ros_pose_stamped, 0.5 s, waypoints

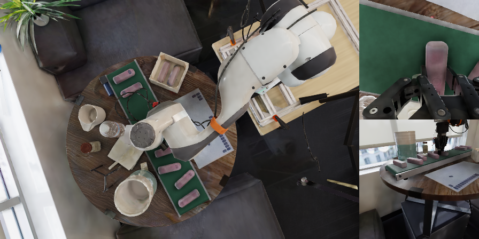R 597 52 62, 0 0 -100, -28 96 0, 30. Camera 510 96 963, -3 -7 -100, -89 45 0
pose: {position: {x: 0.5968, y: 0.0520, z: 0.0623}, orientation: {x: 0.139, y: -0.990, z: 0.001, w: 0.001}}
gripper: {position: 0.0300}

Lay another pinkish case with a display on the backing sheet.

pose: {position: {x: 0.5963, y: 0.0516, z: 0.0954}, orientation: {x: 0.128, y: -0.992, z: 0.000, w: 0.001}}
gripper: {position: 0.0002}
